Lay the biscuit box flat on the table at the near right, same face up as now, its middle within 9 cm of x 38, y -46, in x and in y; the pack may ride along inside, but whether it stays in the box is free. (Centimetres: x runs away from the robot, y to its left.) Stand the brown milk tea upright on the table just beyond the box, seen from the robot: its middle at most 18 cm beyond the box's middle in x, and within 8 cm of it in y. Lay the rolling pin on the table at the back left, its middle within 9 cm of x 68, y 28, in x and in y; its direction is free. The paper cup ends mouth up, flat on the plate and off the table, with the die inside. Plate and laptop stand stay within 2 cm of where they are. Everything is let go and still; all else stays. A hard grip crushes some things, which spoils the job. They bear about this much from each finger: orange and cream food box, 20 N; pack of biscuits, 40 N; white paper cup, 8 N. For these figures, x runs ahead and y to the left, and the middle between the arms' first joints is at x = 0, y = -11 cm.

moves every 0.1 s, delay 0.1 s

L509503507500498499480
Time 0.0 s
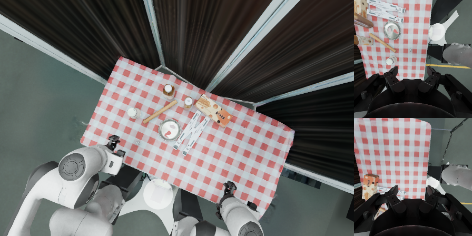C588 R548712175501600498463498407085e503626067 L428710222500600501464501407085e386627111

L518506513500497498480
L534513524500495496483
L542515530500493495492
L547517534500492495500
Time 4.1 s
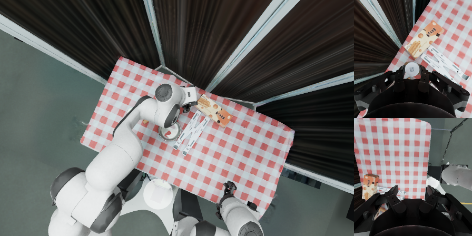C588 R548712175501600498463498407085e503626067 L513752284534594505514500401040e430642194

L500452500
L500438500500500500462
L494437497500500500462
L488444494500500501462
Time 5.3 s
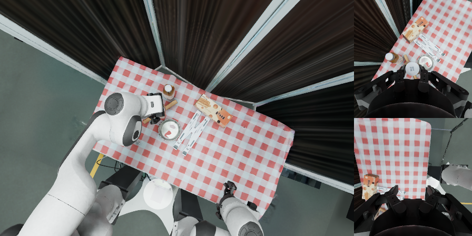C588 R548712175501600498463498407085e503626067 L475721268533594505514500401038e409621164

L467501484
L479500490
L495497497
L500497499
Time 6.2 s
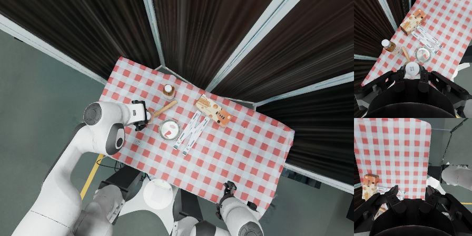C588 R548712175501600498463498407085e503626067 L461722262533594505514501401038e404619155

hold
hold
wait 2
R498505511500501500464
R496509521500501500464
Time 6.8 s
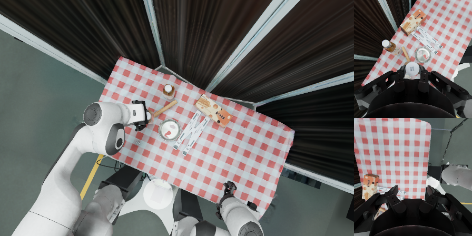C588 R548712175501600498463498407082e503625068 L461722262533594506514501401038e404619155

R492518539500502500468
R491521549500504500478
R490524555500504500487
R489524557500503500500
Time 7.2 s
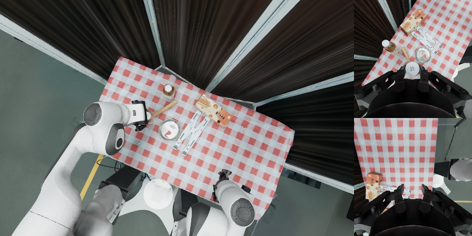C588 R544720191501600498459499409050e508621083 L462722262533594506514501401038e404619155

R489523557500504501500
R489523557500504501500
R490524557500504500500
R490524557500504499500
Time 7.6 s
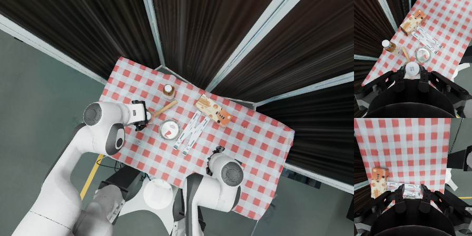C588 R540730215500600498454499411049e516619109 L462722262533594505514501401038e404619155

R489524557500503500500
R491523557500503500500
R491524557500504500500
R490525557500504500500
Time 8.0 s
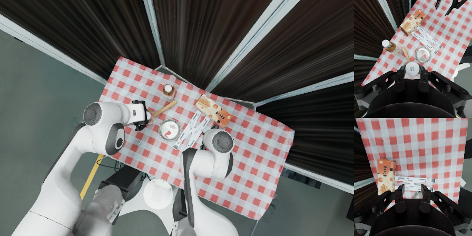C588 R535741239500600499450499414049e522626132 L461722262533594505514501401038e404619155

R489524557500504500500
R491524557500504499500
R490524557500504499500
R490524557500504500500
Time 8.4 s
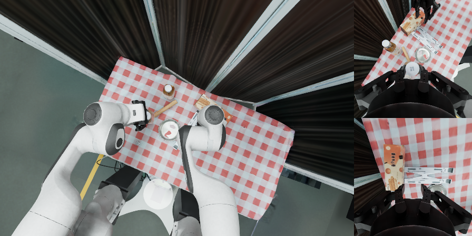C588 R530751262500600500445500417049e525640153 L461722262533594505514501401038e404619155

R491524557499504500500
R492523557499503500500
R492521549499503499500
R493519541500503499500
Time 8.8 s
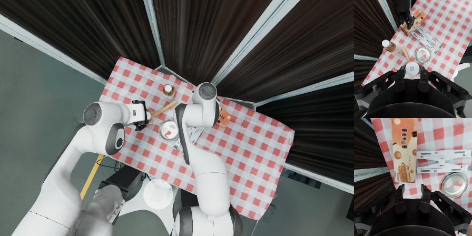C588 R526761283500600500441500419049e525658169 L461722262533594505514501401038e404619155

R497516523
R500516511
R502510501
R501502502
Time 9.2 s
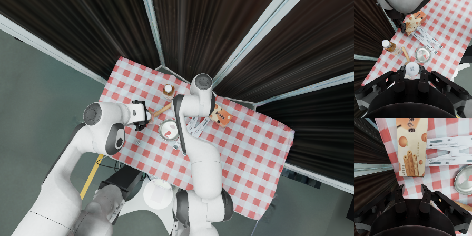C588 R524769294500600500439500421049e523676177 L461722262533594505514501401038e404619155

hold
hold
hold
hold
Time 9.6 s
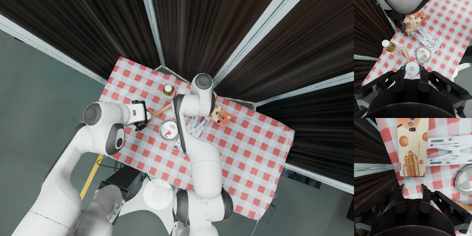C588 R524769294500600500439500421049e522677177 L461722262533594505514501401038e404619155

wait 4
R498506503500501500500
R496512506
R497523505
R500528502
R508519496
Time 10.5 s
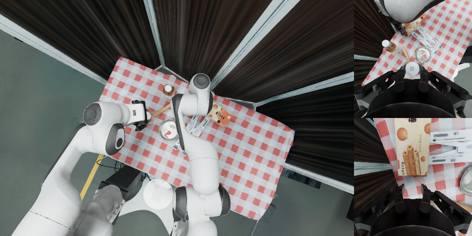C588 R523774295500600499438500421049e522682179 L461722262533594505514501401038e404619155

R513508491
R521499483
R525498479
R530500474
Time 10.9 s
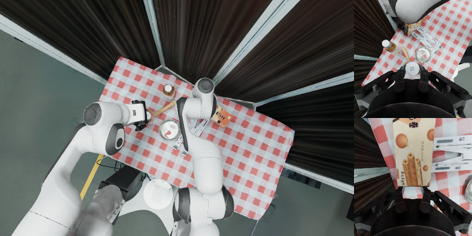C588 R530779291501600500438500421049e525678177 L461722262533594505514501401038e404619155

R533501471
R535500469
R534499470
R533499471
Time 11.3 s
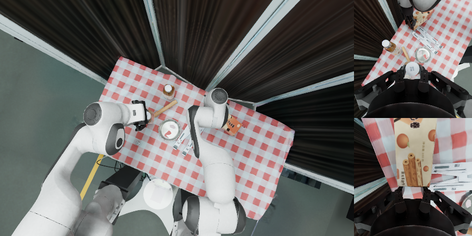C588 R545780280501600499438500422049e531666172 L461722262533594505514501401038e404619155

R533500471
R533500471
R532500471
R523499478
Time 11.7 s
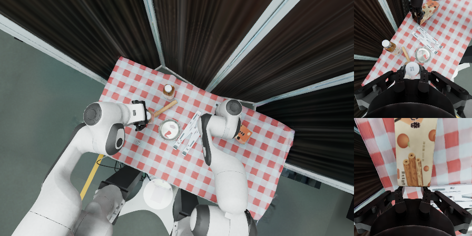C588 R558780269501600499438500422049e537659167 L461722262533594505514501401038e404619155

R516499484
R505500493
R500500497
hold
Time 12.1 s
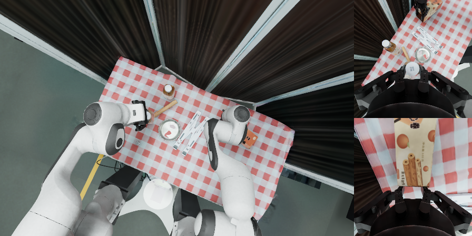C588 R566779263501600500438500421049e540656164 L461722262533594505514501401038e404619155

hold
hold
hold
hold
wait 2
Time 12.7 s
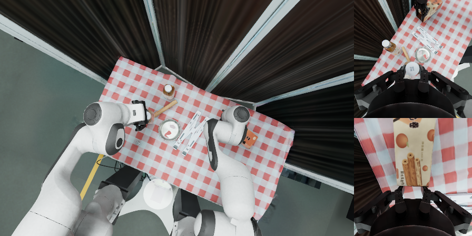C588 R565779262500600500438500422049e539655163 L461722262533594505514501401038e404619155

R498488502500502500500
R497476504500503500500
R501469503499509500536
R507474501499515501536
R518488498499523500532
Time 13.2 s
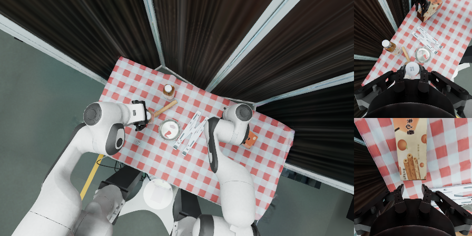C588 R565770264500600500430500429057e538652162 L461722262533594505514501401038e404619155

R524496497499529500523
R526499496499531500514
R526498498500533500505
R527498497500533499500
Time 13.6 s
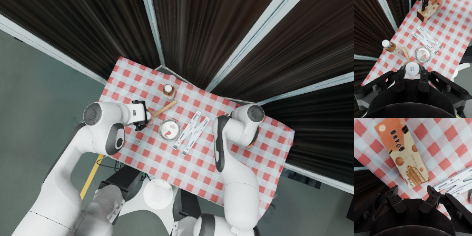C588 R576767262499600500406499466084e539652161 L461722262533594505514501401038e404619155

R527498496499532499500
R526499497499532500500
R527499498500533500500
R527499497500533500500
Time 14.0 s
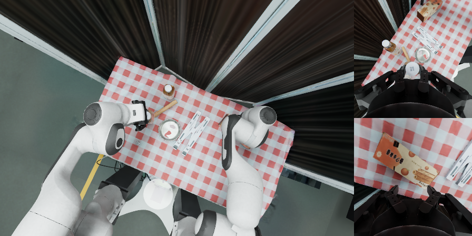C588 R588766260500600500401500517084e540653162 L461722262533594505514501401038e404619155

R526498496499532500500
R521499498499526500500
R517501499499521500500
R509509500499513500500
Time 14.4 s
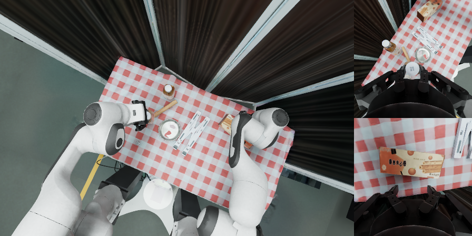C588 R598765258499600500418499557084e541656163 L461722262533594505514501401038e404619155

R505514500499505500500
R501510501
R501503501
R501498501
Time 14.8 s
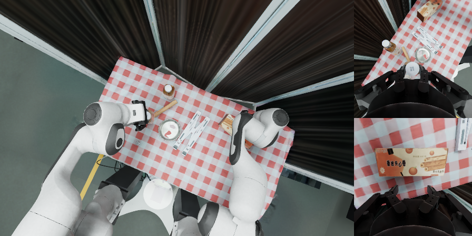C588 R600769258499600499423500564084e542659165 L461722262533594505514501401038e404619155

hold
hold
hold
R501512501
R502523501
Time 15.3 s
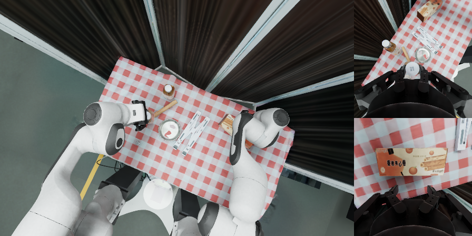C588 R600769258499600499423500564084e542659165 L461722262533594505514501401038e404619155

R503531500
R503530499
R496516493501499500500
R489506488
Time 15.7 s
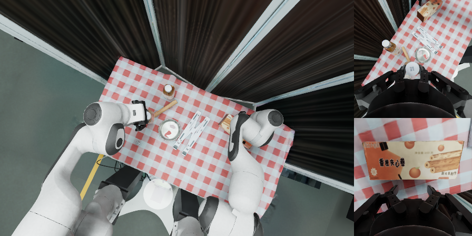C588 R601781257499600499423500564084e543663167 L461722262533594505514501401038e404619155

R479499479501494500500
R473498473500489500500
R470500466500487500500
R470500464500487500500
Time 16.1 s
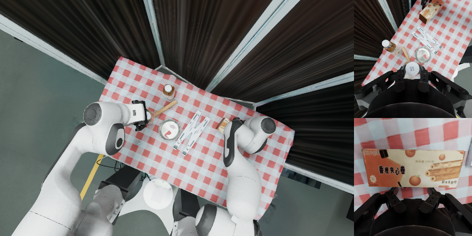C588 R592781248499600499416500555084e540655163 L461722262533594505514501401038e404619155

R472500462501486499500
R474499460501486499500
R476500459501486500500
R478499458500486500500
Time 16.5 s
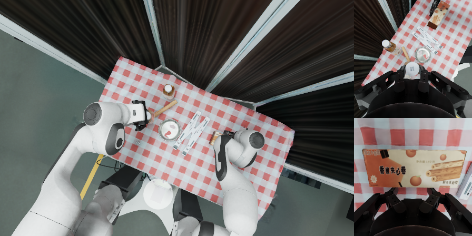C588 R581782233500600499407500536084e536644155 L461722262533594505514501401038e404619155

R481499458500486500500
R482499456500486500500
R485500456501486500500
R488499456501486500500
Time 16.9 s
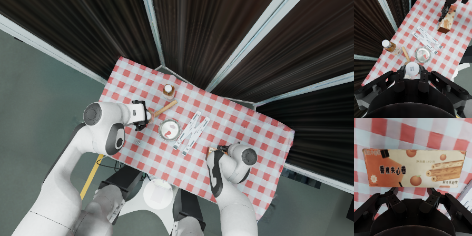C588 R574781217500600499402500519084e534636147 L461722262533594505514501401038e404619155

R491499466501489500500
R494499476500493500500
R497499491500496500500
R498500498
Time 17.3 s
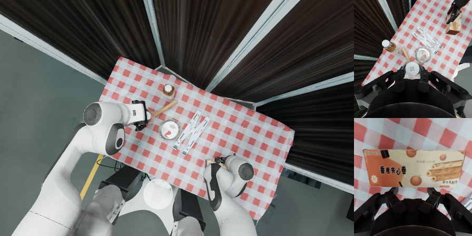C588 R570781202500600499400500502084e533631139 L461722262533594505514501401038e404619155

hold
hold
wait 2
R501488502 L512502496500502500490
R502477503 L524504491500504500490
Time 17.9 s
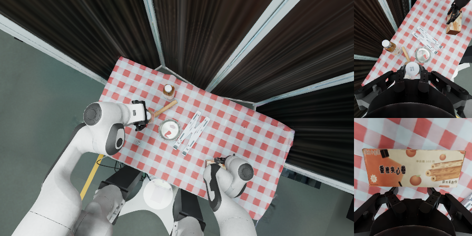C588 R570781202500600499400500501084e533630138 L462722262533594505514501401038e404619155

R507462495500496500460 L544507484500507500490
R511457486500493500460 L553508481500508500490
R519460470500489500461 L559509479500509501490
R524465459499485500471 L560510479500509501490
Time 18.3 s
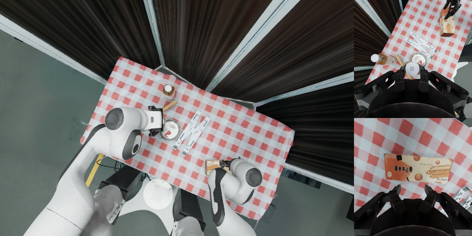C588 R574766200500600500400500493066e530624126 L480725254533594501502501400038e408620158

R528468454499485500480 L559510479500509501490
R527467455500485500489 L559510479500509500490
R525466457500484500500 L559509480500509500490
R525467455500484500500 L560509479500509500490
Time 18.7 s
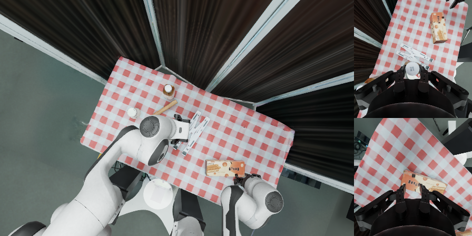C588 R585751181500600500405500470041e525619107 L506729244532595496487500401038e416622165

R526467456500485501500 L560510479500510500490
R526467456500485501500 L560510479501510500490
R523471461499486500500 L559510480500509500490
R521474465499487500500 L560509479500509500490
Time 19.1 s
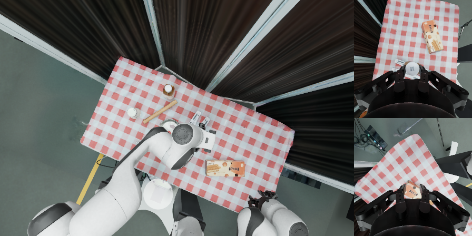C588 R597737163500600500414500449041e519619092 L532734234531595491472501404038e427628173

R514482477500491501500 L560509479500510500490
R510488484500494501500 L560509479500510500490
R502496494500497500500 L561509479499509500490
L561509479499509500490
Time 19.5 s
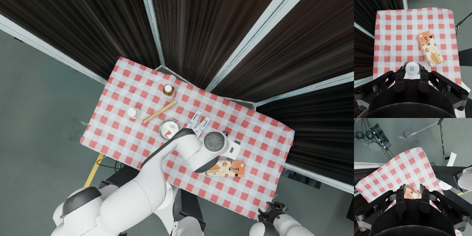C588 R603730153500600500421500439041e517619085 L557738224530594486457501410038e441638179

L553508482500508500490
L546507484500507500490
L527512491500505500490
L514519497
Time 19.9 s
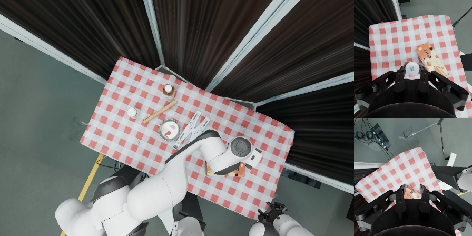C588 R603730153500600500421500439041e516619085 L578742216529594482447500415038e454651183

L503521500
L501517500
L501510498
L501509499
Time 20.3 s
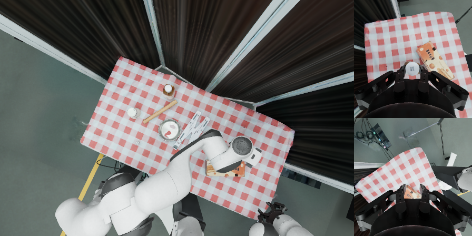C588 R603730153500600500421500439041e516619085 L580750216528594482446500416038e457656184

L501505500
L501503500
L501503500
L501503500
L501503500
L501503499
L500503500
L500503500
L500503500
L500503500500500500527
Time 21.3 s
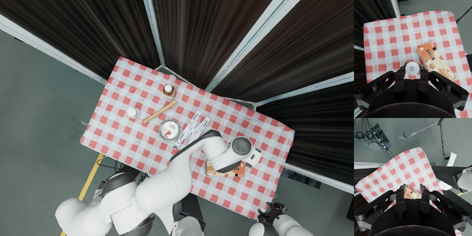C588 R603730153500600500421500439041e516619085 L580751216528594482446500416038e457657184

L500503500500500500527
L500503500500500500527
L500501499500500500520
L500498499500500500511
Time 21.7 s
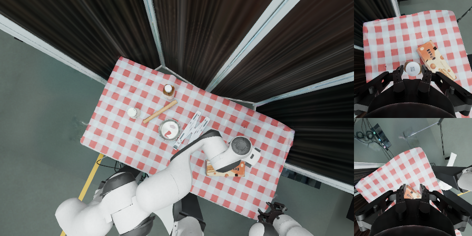C588 R603730153500600500421500439041e516619085 L580752216529594482446500416058e458657184

hold
L497488501
L495476501
L485473506500496501480
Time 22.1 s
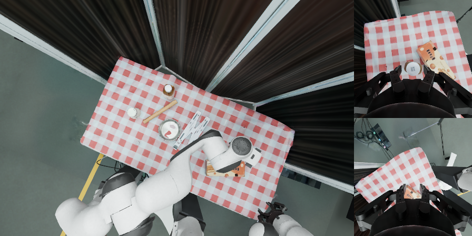C588 R603730153500600500421500439041e516619085 L580749216529594482446501416065e457656184

L475481510500493502480
L459501518500489503483
L451511523499486503493
L444516526500485503500
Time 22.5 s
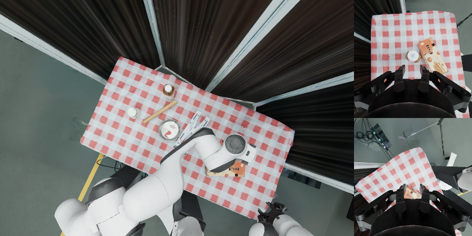C588 R603730153500600500421500439041e516619085 L567744223527595486458498409045e449647182

L444514526500484503500
L445513524501484503500
L445514524501485503500
L445515525500484502500
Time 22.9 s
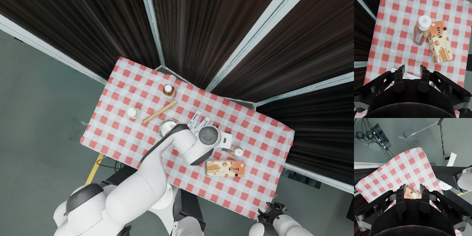C588 R603730153500600500421500439041e516619085 L543750235525597492481497402045e440638181

L445514526500484502500
L445514526501484502500
L445514524501484502500
L446514524501485501500
